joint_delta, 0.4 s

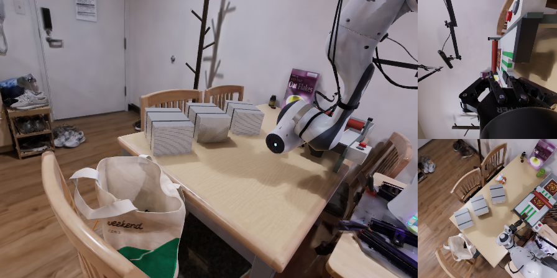R joints 36 32 -17 -137 -65 92 76, 388 -142 172, -3 -100 2, 0 -2 -100, 31. Camera 152 821 439, 58 -70 -42, -71 -68 15

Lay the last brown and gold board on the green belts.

R497483500490503506495500
